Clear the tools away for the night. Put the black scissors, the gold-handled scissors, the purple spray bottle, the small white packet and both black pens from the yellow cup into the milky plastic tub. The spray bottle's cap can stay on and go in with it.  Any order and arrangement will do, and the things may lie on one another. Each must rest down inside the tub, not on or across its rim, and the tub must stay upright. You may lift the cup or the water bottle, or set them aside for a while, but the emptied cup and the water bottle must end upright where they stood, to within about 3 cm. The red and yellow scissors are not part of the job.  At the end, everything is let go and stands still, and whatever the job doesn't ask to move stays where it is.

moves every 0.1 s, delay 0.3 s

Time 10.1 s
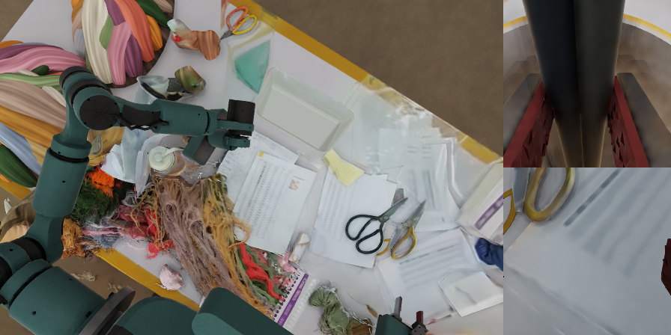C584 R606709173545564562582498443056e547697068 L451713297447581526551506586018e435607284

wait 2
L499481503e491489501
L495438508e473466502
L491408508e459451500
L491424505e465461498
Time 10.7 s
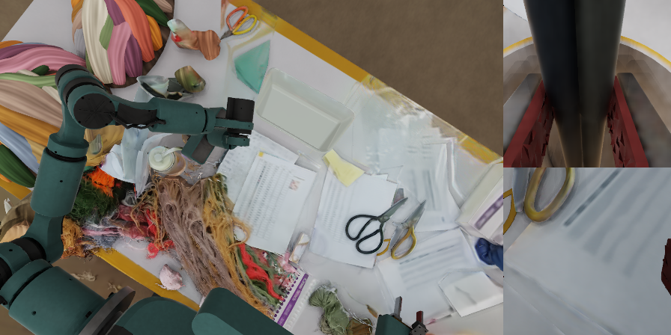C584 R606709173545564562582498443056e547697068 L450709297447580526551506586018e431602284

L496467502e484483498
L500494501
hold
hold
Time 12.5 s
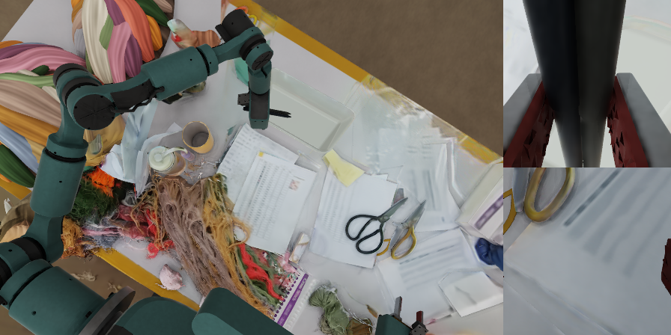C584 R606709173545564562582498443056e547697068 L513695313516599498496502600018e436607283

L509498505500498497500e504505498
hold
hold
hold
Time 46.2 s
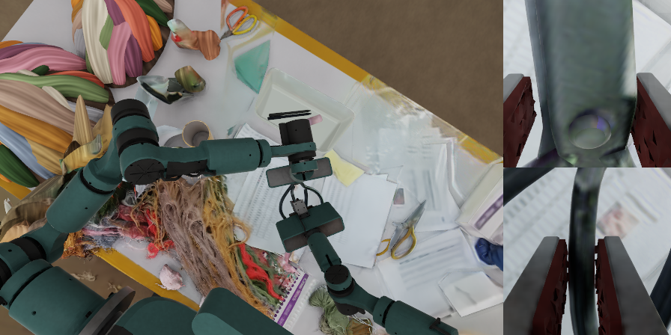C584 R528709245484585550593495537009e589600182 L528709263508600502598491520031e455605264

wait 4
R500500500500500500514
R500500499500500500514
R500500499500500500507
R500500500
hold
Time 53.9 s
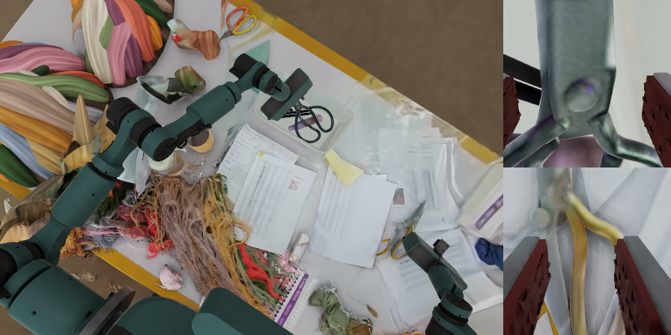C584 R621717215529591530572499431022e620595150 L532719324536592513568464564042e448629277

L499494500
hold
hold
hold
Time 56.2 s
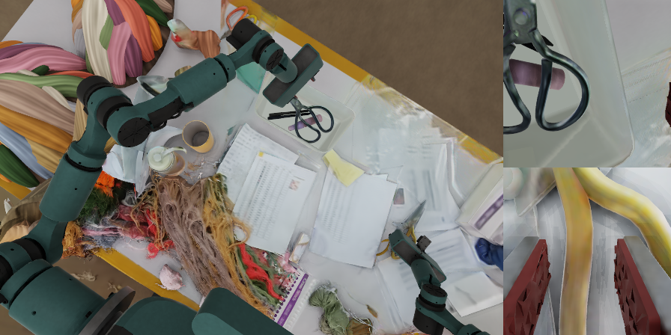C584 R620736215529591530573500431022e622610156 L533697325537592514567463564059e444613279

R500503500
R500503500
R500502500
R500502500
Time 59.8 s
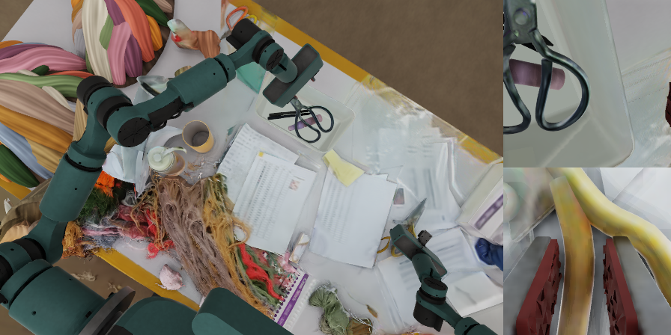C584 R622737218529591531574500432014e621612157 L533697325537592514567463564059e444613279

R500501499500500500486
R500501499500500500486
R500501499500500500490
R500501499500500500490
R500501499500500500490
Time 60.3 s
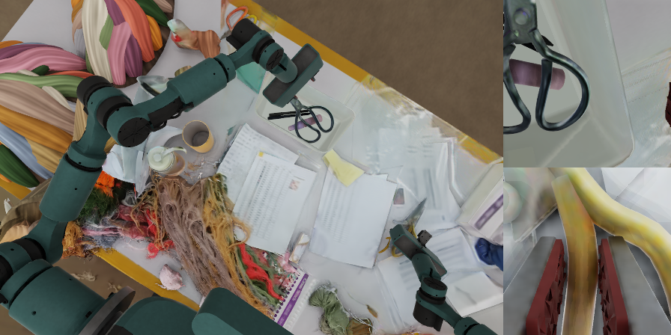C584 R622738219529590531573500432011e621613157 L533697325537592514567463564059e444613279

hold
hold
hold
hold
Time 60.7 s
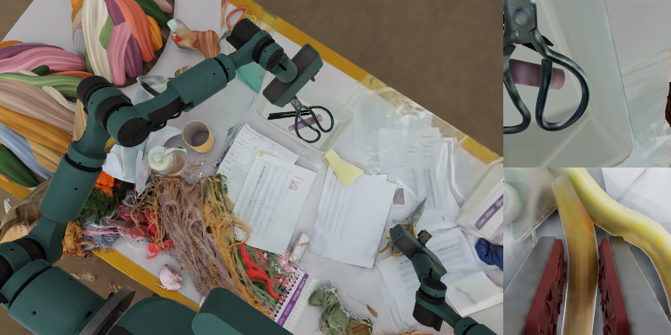C584 R622738219529590532573500432011e622613157 L533697325537592514567463564059e444613279

R501498499
R502495498
R504496495
R505497494
R506498495
R505498497
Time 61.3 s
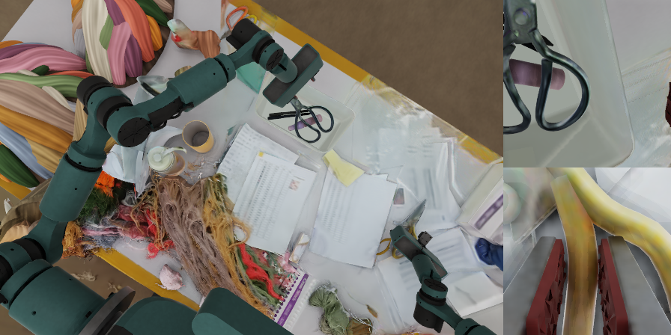C584 R623737217529591530573500432011e622612156 L533697325537592514567463564059e444613279

R503493498
R502488498
R503486498
R503486498
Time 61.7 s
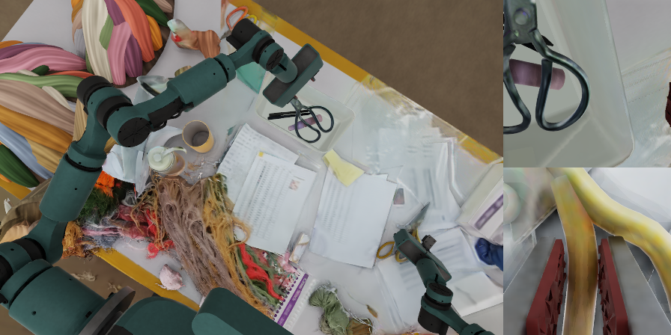C584 R625735215529591531573500432011e623609154 L533697325537592514567463564059e444613279

R502492499
R501498500
hold
hold
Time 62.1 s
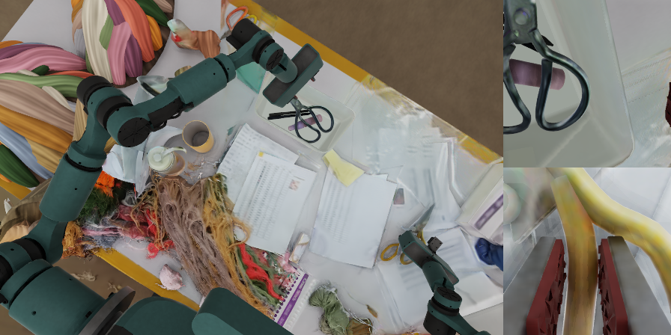C584 R625730214529591531573500432011e623606152 L533697325537592514567463564059e444613279

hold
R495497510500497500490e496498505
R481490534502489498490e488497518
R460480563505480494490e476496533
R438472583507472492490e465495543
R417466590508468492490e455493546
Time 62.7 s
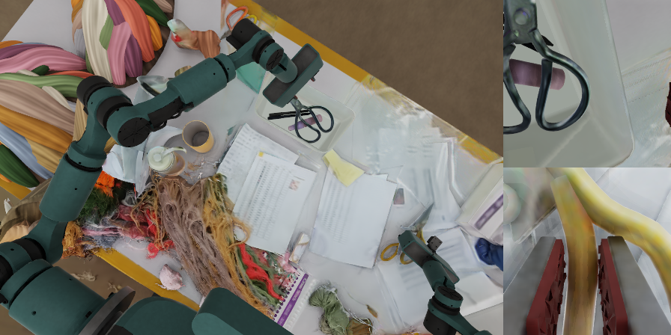C584 R622729220527590533578499437011e619605157 L533697325537592514567463564059e444613279

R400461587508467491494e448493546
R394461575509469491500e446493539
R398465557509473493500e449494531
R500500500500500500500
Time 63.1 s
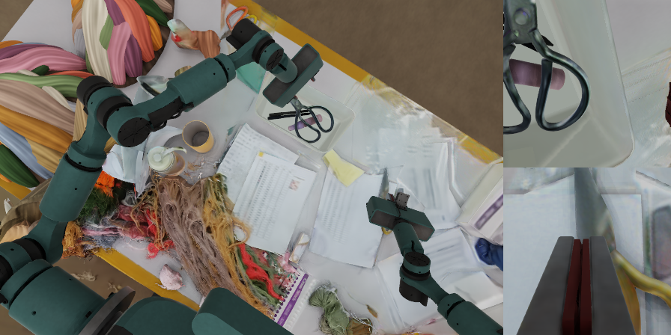C584 R589714258518582554597492479000e605603172 L533697325537592514567463564059e444613279

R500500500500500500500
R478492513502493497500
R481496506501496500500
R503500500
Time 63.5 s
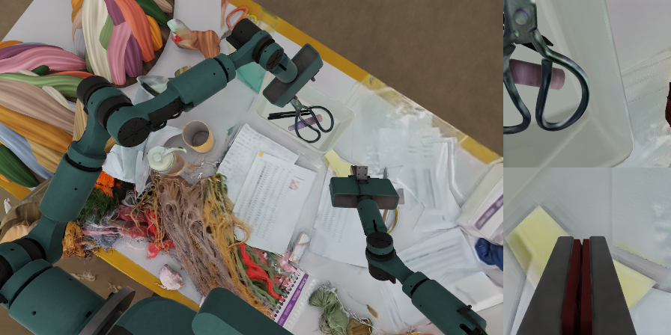C584 R568707271511577562599488498000e593601181 L533697325537592514567463564059e444613279

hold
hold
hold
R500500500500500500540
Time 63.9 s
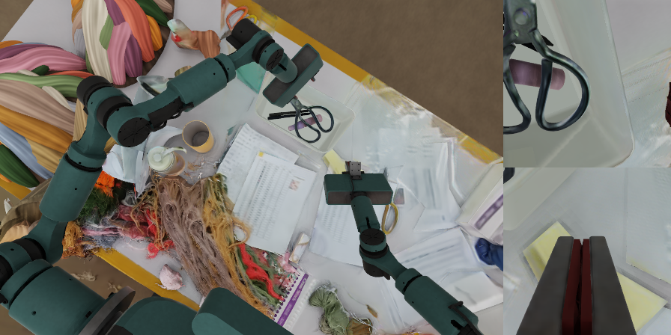C584 R566706272510577563599487500006e591601182 L533697325537592514567463564059e444613279

R500500500500500500540
R500500500500500500540
R500500500500500500524
R500500500500500500506
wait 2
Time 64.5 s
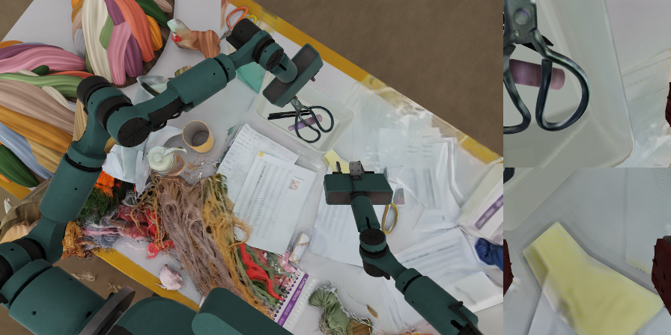C584 R566706272510577563599487500054e591601182 L533697325537592514567463564059e444613279

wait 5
R502501499e501499499
R508506496498499500500e501497498
R516511492496497500500e501495497
R523514487494496501500e501492496
R531516482492497501500e501490495
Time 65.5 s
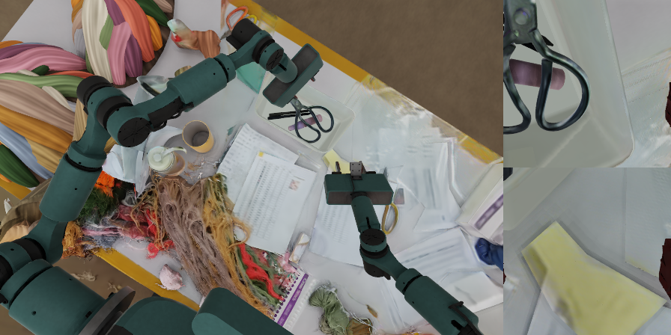C584 R567708270509578562599488501055e591600181 L533697325537592514567463564059e444613279

R538516478491497501500e501490494
R542513473491497501500e502489493
R546510469490498502500e502489492
R547506466489498502500e501489492
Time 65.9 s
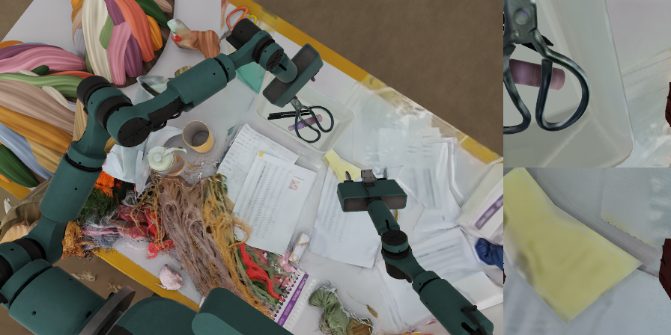C584 R579715263504585553599490508055e591597179 L533697325537592514567463564059e444613279

R545501465490500503500e501489492
R542497466491501503500e502490492
R537494469492502502500e503491492
R531493473493501502500e502493493
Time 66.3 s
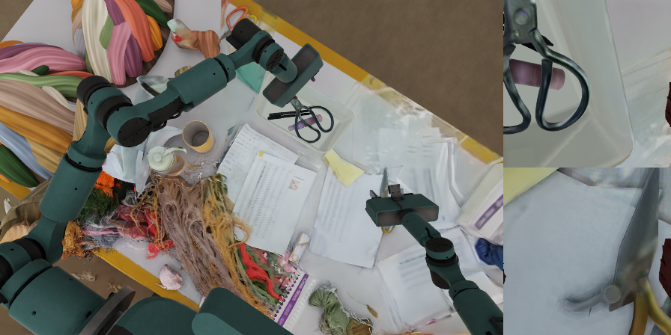C584 R599718248500592539599495511055e592592176 L533697325537592514567463564059e444613279

R523494479495501502500e501495495
R513496488497501501500e501497497
R504498496e500499499
hold
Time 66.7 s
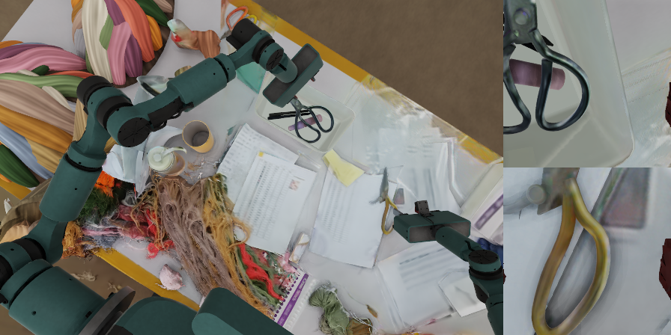C584 R613715235497596529600500509055e593589173 L533697325537592514567463564059e444613279

hold
hold
hold
R501518501e508514503
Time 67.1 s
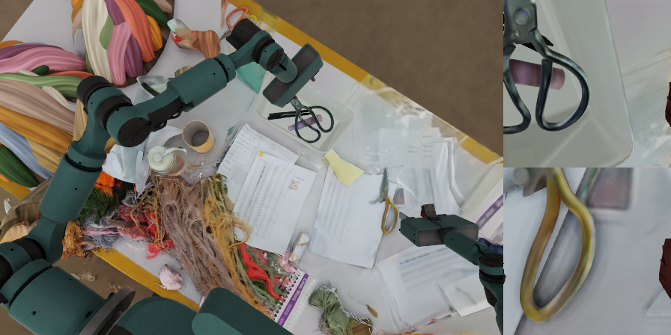C584 R614715235497596528600501508055e595592174 L533697325537592514567463564059e444613279

R503552500500499500500e519540509
R503559496e519545509
R500531495e509523504
R500506499
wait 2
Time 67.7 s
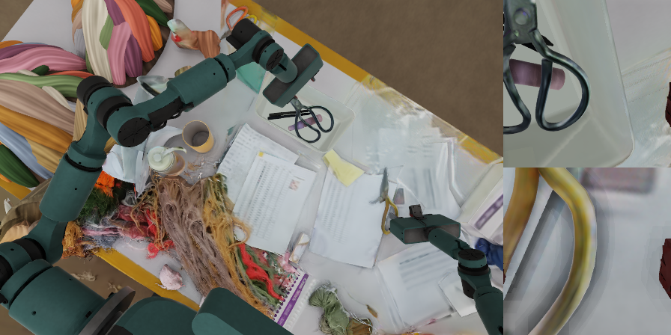C584 R614733234496596528600501510055e599602176 L533697325537592514567463564059e444613279

hold
hold
R500503500500500500466
R500505500500500500466
R500505500500500500481
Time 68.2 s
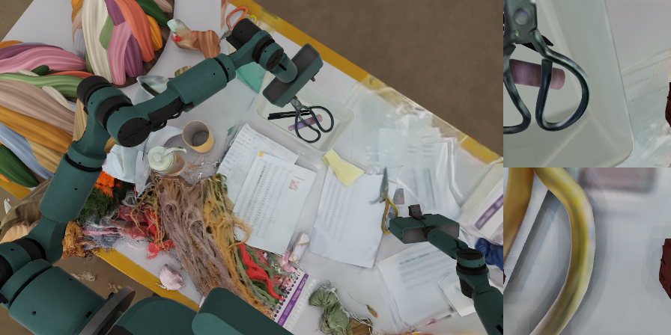C584 R614733234497596528600501510055e599603176 L533697325537592514567463564059e444613279

R500505500500500500495
R500504500
R500504500
R500503500
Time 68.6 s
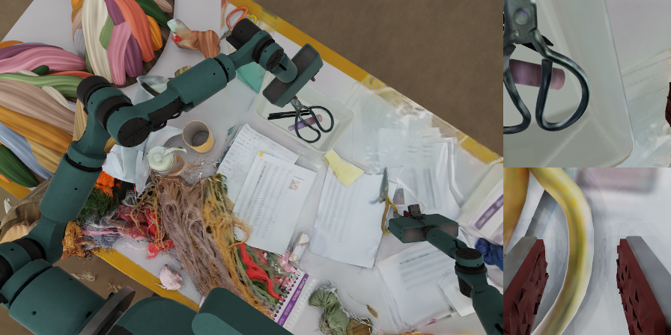C584 R615734234497596528600501510022e600604176 L533697325537592514567463564059e444613279

R500503500
R500503500
R500503500
R500503500
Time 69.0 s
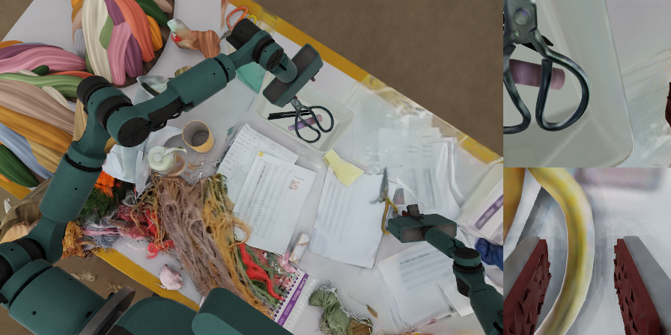C584 R615736234497596528600501510022e600605176 L533697325537592514567463564059e444613279

R500503500
R500504500
R500503500
R500503500
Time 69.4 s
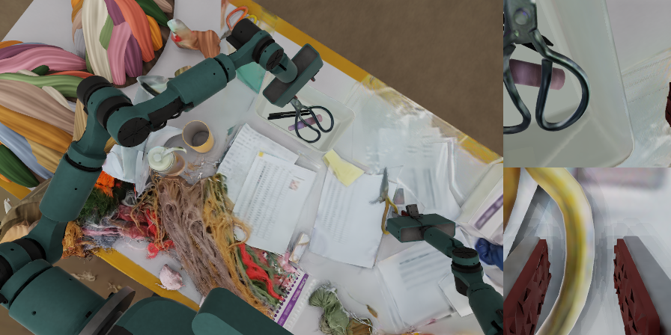C584 R615737235497596528600500510022e600606176 L533697325537592514567463564059e444613279

R500504500
R500503500
hold
hold
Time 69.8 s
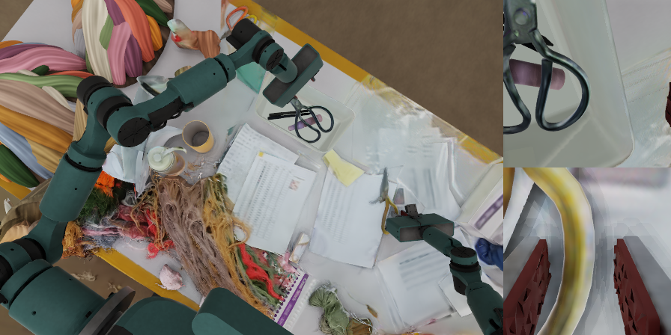C584 R615738235497596528600500510022e601607176 L533697325537592514567463564059e444613279

hold
hold
R499501500
R499502499
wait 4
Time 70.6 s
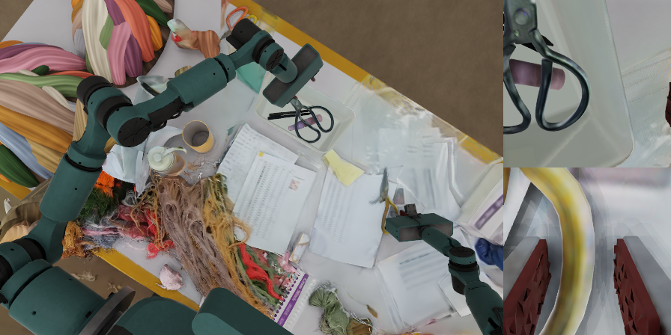C584 R615739235497596528600500510022e601608176 L533697325537592514567463564059e444613279

R499500500500500500478
R500500500500500500478
R500500501500500500488
R500500500500500500488
R500500500500500500488
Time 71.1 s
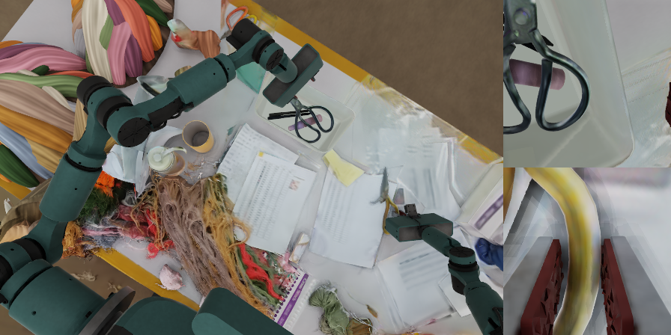C584 R615739235497596529600500510013e601608176 L533697325537592514567463564059e444613279

R500494500
R500488500
R500488501
R500488501
R500486500
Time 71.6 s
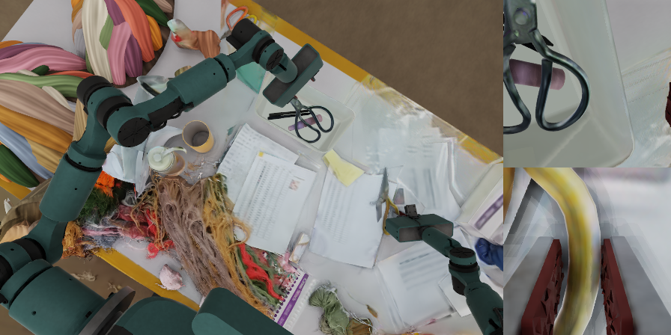C584 R615737234497596528600501509013e600606176 L533697325537592514567463564059e444613279

R500487500
R500493501
hold
hold
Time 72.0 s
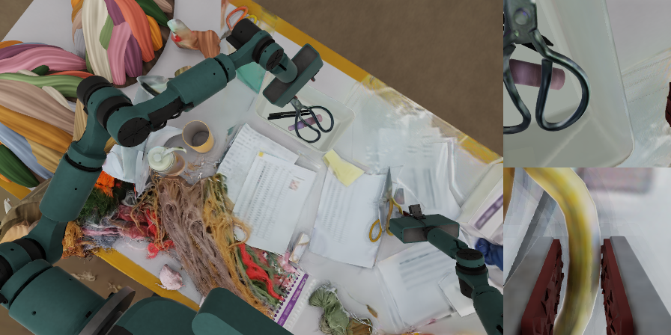C584 R615732235497596529600500509013e599602176 L533697325537592514567463564059e444613279

hold
R485489512502496500490e493492502
R445460537506487501490e473473506
R402432553510477502490e450455508
R382425546510472500490e436449504
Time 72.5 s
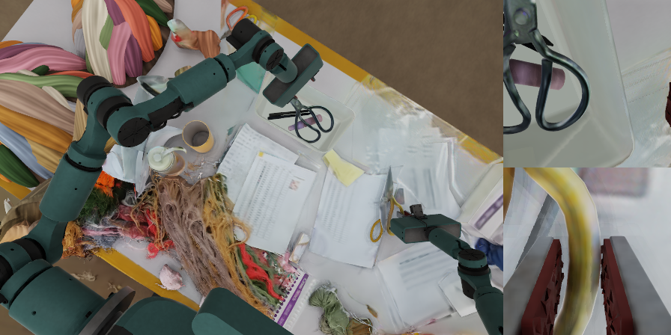C584 R612730236497596529599500512013e594597176 L533697325537592514567463564059e444613279

R392436527508474498490e437456498
R429462510505482498490e457473496
R473487502501494499490e483490498
R496498500
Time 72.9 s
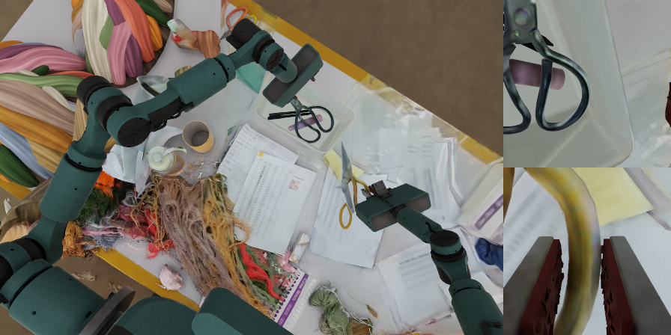C584 R567701255483591538588497548013e578583178 L533697325537592514567463564059e444613279

hold
hold
hold
L501487500e500494499
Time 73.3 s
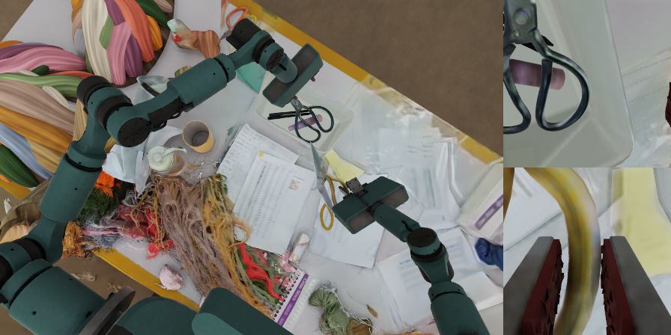C584 R560698255481591537585496553013e569578177 L533697325537592514567463564059e444612279

L500463500e498481497
L500458501e497478496
L501478501e499489498
L500496500
hold
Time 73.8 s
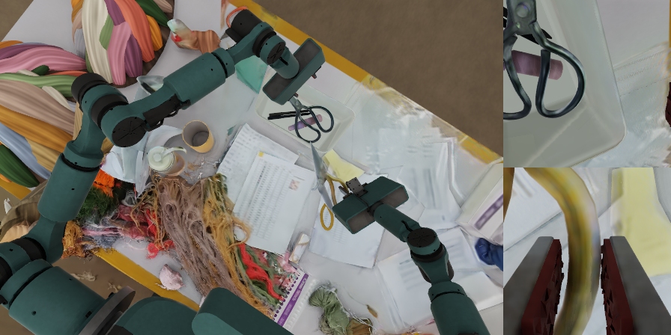C584 R560698255481591537585496553013e569578177 L533684325538591515567462564059e443608278

hold
hold
L512495464499508503500e507491490
L529487384500527510500e522472465
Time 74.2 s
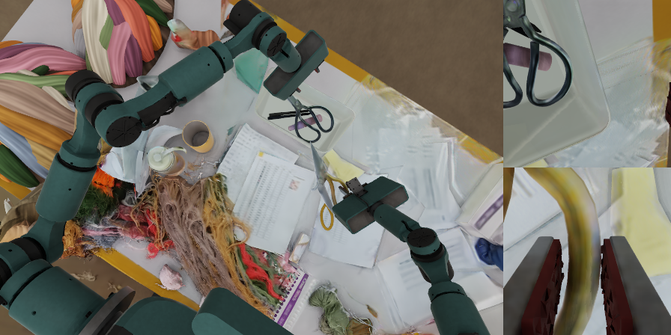C584 R560698255481591537585496553013e569578177 L533684325538591515567462564059e445604274

L523487332502540517500e529461445
L504493368504533515500e522471453
L497498448503514506500e508488479
L499499494
hold
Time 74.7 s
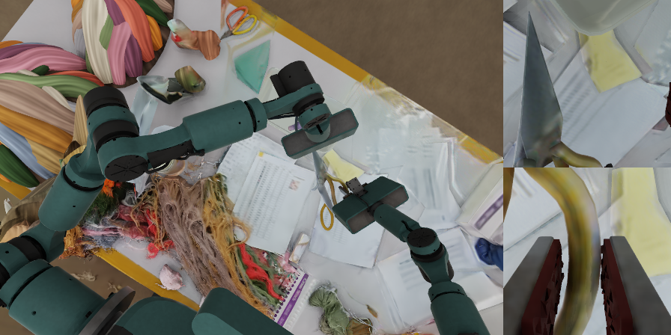C584 R560698255481591537585496553013e569578177 L540681270522597502594478526059e452596263

hold
hold
L504516500e505510500
L509547501e514530500
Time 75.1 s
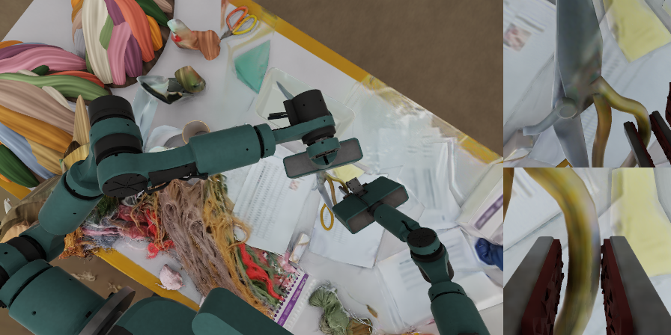C584 R560698255481591537585496553013e569578177 L540681268521598502595479524059e454596259

L508553499e515534500
L503527497e507518500
L501505499
hold
hold
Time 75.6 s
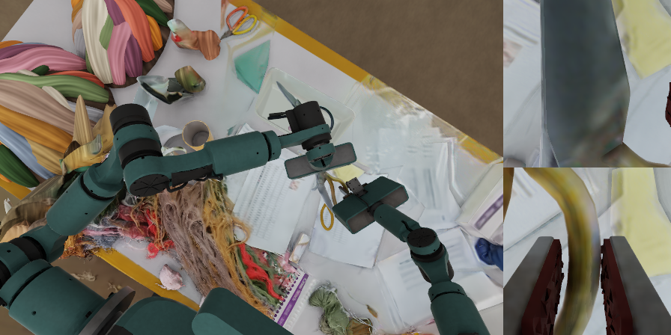C584 R560698255481591537585496553013e569578177 L543697268521598502595479524059e457604259

hold
hold
L500500500500500500460
L500500500500500500460
L500500500500500500460
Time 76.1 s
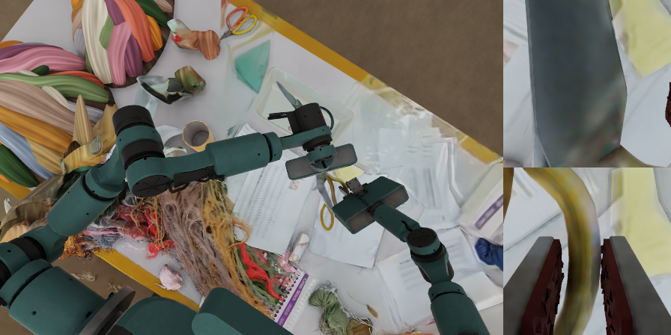C584 R560698255481591537585496553013e569578177 L543697268521598502595479524051e458604259

L500500500500500500473
L500500500500500500475
L500500500500500500475
L500500500500500500475
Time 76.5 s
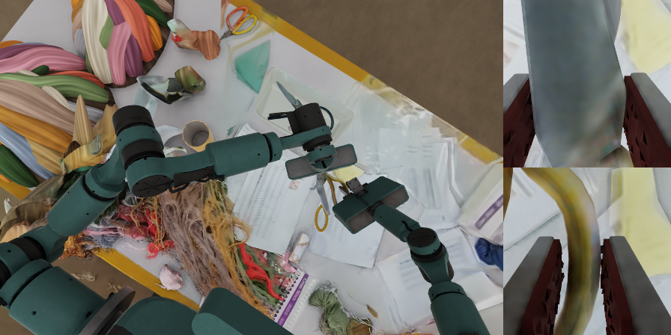C584 R560698255481591537585496553012e569578177 L543697268521598502595479523027e458604259

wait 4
R500500500500500500514
R501500500500500500511
hold
hold
hold
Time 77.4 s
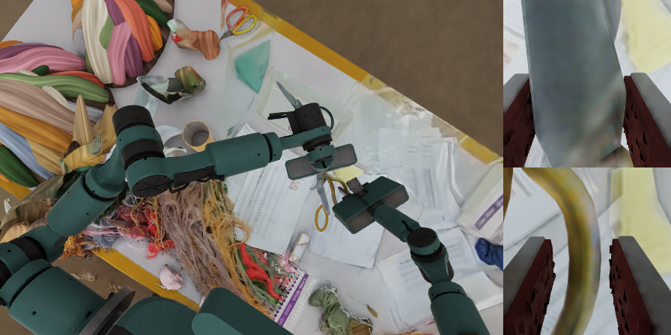C584 R560698255481591538585496552024e569578177 L543697268521598502595479524027e458604259

hold
R501494498
R502489495
R502491496
R502491496
R502489495
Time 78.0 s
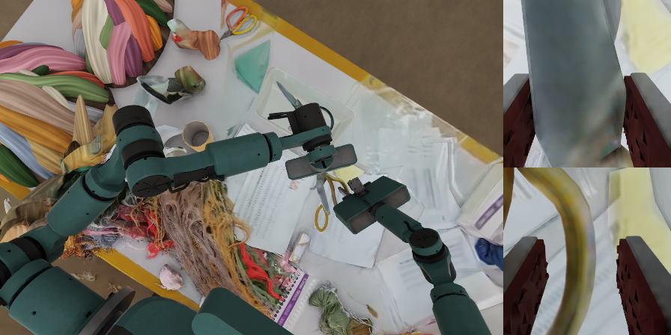C584 R560695254481591538585496552024e569577176 L543697268521598502595479524027e458604259

R502491497
R501496499
hold
hold
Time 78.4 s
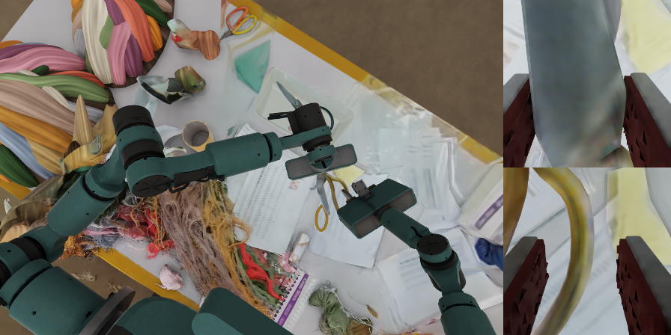C584 R561691253481591538585496552024e569574174 L543697268521598502595479524027e458604259

hold
R505499500501502500500e505499498
R520497499503508500500e514496493
R538494497504516501500e525493486
R552491492505523502500e535492478
R562489484506528502500e542491470
